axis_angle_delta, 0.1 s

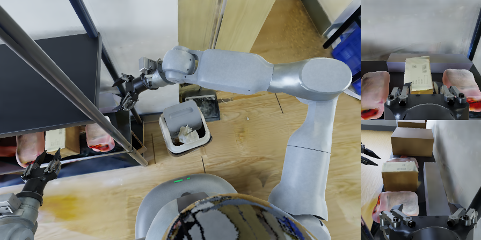R 497 211 616, 9 82 -57, 100 -7 6, 94. L 343 440 588, 86 -1 -51, -1 -100 0, 45. Camera 122 32 1252, 36 -7 -93, -19 -98 0

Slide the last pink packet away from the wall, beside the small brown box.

right position: -0.1 -3.1 1.5; rotation: 0.19 0.91 -0.36 2.8; gripper: 9.4
left position: 0.0 0.0 0.0; gripper: 4.5
